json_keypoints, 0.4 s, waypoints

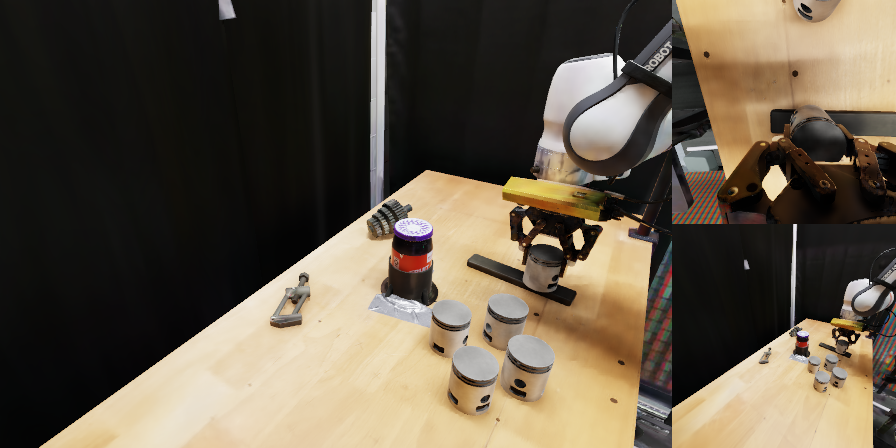R 477 -80 55, -5 2 -100, 99 -10 -5, 58. Camera 412 612 475, 53 -69 -48, -80 -60 -3
{"arm": {"points": [482.3, -81.9, 174.4, 437.6, -76.0, 56.5, 515.5, -83.8, 52.6]}}

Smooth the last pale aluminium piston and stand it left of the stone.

{"arm": {"points": [441.4, -78.5, 173.3, 416.8, -75.7, 54.4, 453.7, -79.5, 52.5]}}
